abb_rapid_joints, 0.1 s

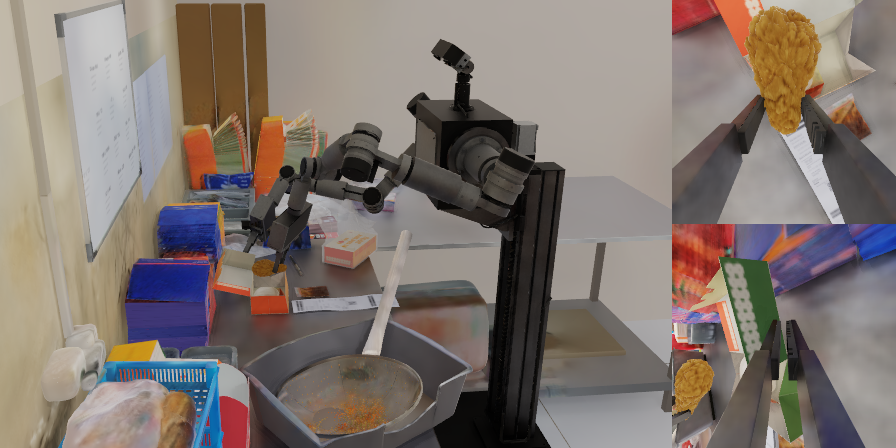R joints 137 -104 -58 -61 16 83 -6, 595 -138 92, 46 62 -64, -3 -71 -71, 5. L joints -23 93 36 -82 -110 44 -51, 495 51 138, 25 -21 -95, -45 -89 8, 29. Camera 511 1777 885, -9 -93 -34, -100 10 0
T_ROB_R: MoveAbsJ [136.6,-103.8,-58.1,-61.2,15.9,82.7,-5.8], vmax, fine, tool0;
T_ROB_R: g_MoveTo 5.1;
T_ROB_L: MoveAbsJ [-23.3,93.3,35.9,-82.2,-109.7,44.0,-50.7], vmax, fine, tool0;
T_ROB_L: g_MoveTo 29.5;

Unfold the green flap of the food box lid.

T_ROB_R: MoveAbsJ [135.9,-103.5,-55.8,-55.3,18.6,77.8,-8.5], vmax, fine, tool0;
T_ROB_R: g_MoveTo 0.0;
T_ROB_L: MoveAbsJ [-19.7,100.9,34.3,-71.2,-112.6,47.2,-47.7], vmax, fine, tool0;
T_ROB_L: g_MoveTo 0.0;
